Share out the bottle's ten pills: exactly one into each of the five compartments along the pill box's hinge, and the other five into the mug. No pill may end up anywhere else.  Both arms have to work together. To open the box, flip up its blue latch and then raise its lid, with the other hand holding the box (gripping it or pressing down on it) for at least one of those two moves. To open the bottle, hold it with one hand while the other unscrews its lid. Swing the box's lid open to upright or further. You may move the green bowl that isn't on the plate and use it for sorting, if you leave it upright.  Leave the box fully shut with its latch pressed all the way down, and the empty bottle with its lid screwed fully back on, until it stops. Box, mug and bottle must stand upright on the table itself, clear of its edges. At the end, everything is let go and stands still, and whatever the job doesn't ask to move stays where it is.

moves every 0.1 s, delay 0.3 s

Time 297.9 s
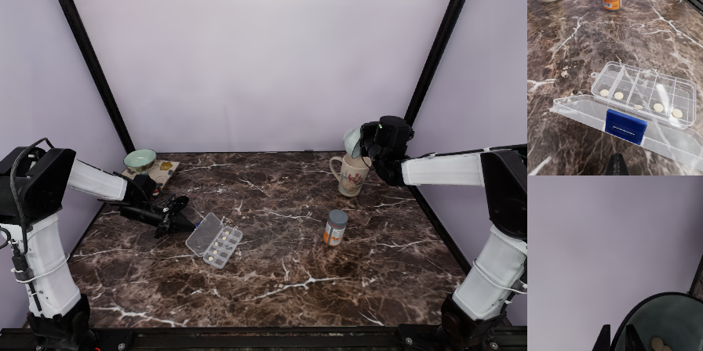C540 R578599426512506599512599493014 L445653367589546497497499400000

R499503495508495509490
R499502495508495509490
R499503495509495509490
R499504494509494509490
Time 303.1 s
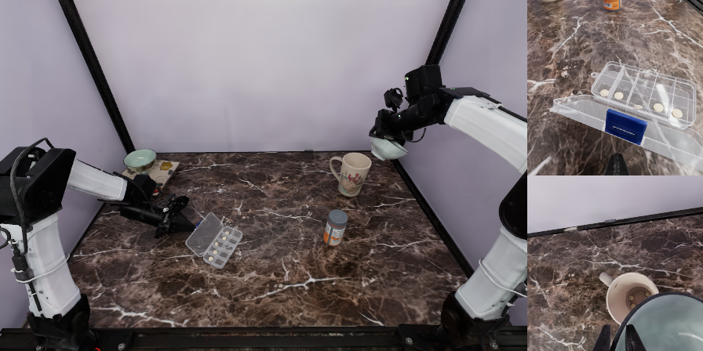C540 R576599412476570567596528505013 L445653367589546497497499400000

R501513485489490478490
R502510485490491481490
R503507485492494486490
R505504486493496490490
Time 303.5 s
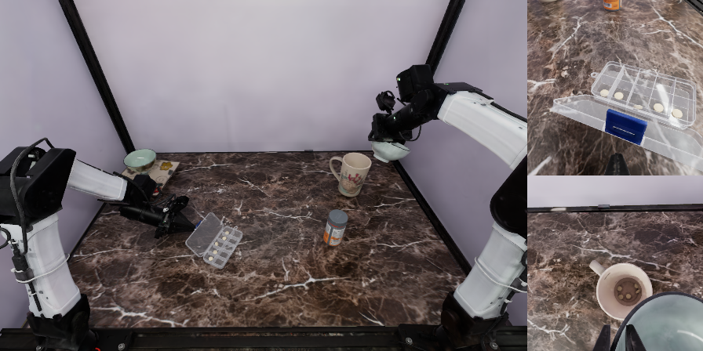C540 R575602411481577561598515511013 L445653367589546497497499400000

R505501488495498492490
R504501489496498493490
R503501490496498493490
R502501491496498494490
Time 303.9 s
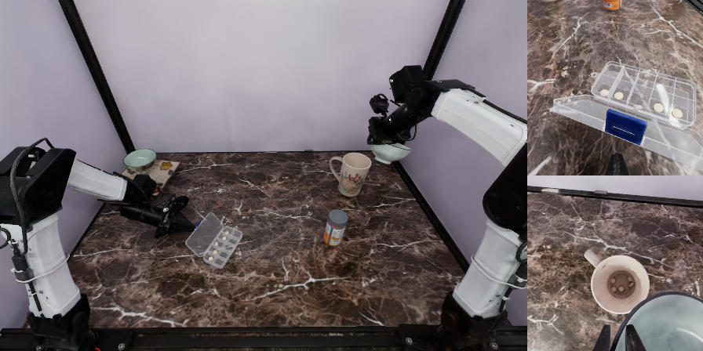C540 R575604410485581557599507515013 L445653367589546497497499400000

R501501492497499496490
R501503494497499498490
R502505496
R501503497
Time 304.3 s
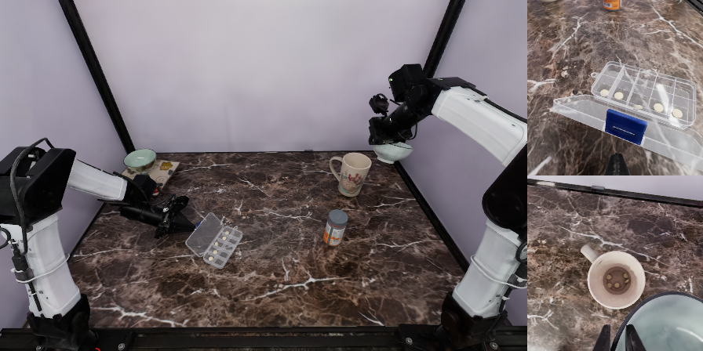C540 R576603408488582556599503517013 L445653367589546497497499400000

hold
hold
hold
hold
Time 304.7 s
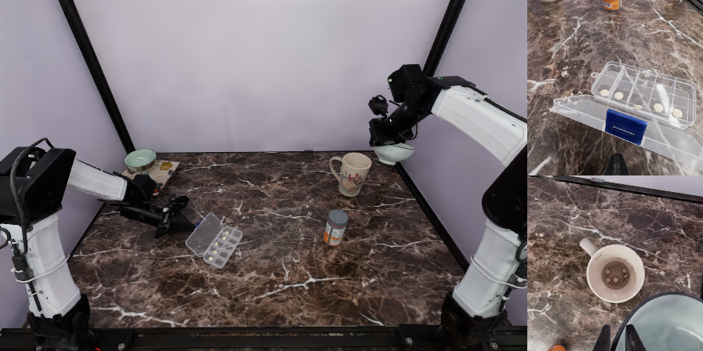C540 R576604407489584553598501518013 L445653367589546497497499400000

R494485497504496501490
R487470493508490501490
R474466487511485500490
R461462482514480501490
R460464481514481502490
R458477481512483502490
R460492485510487502490
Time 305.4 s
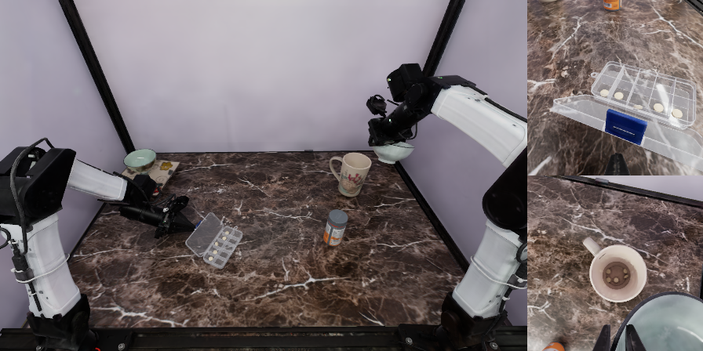C540 R573602406487583554597499524013 L445653367589546497497499400000

R456503485509488502490
R466501490508491502490
R468497492510493502490
R469494494512495503490
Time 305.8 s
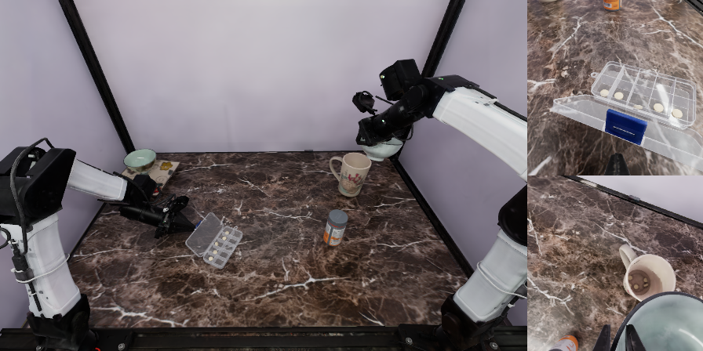C540 R561598399477579557592497540013 L445653367589546497497499400000

R464498490512494503490
R469496491510495504490
R470497494510496504490
R471498496510498504490
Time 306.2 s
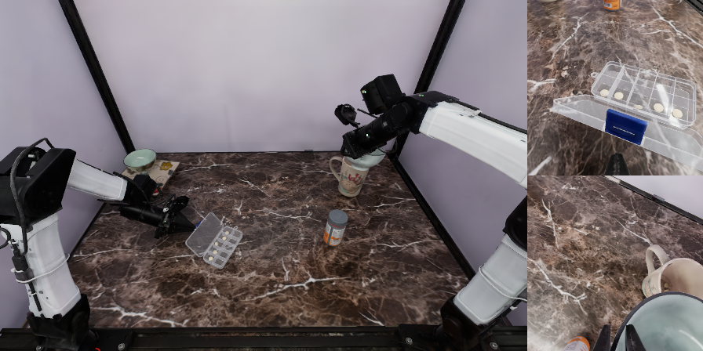C540 R550604395473578556587496549013 L445653367589546497497499400000

R465502493510497503490
R468500492509497504490
R468500493509497505490
R469503495509497504490
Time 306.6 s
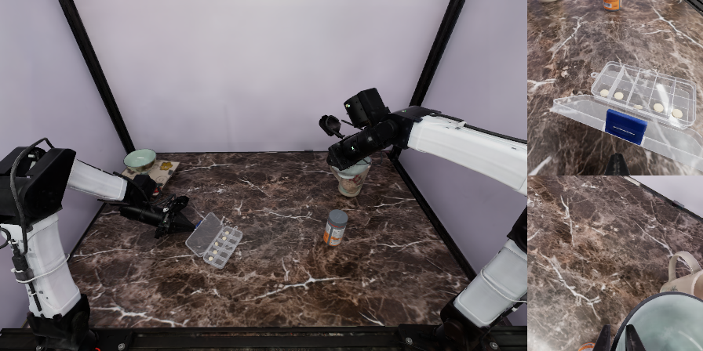C540 R540609391469577556583493555013 L445653367589546497497499400000

R465507493509497504490
R467504494508497504490
R467508495508497504490
R466511496507497504490
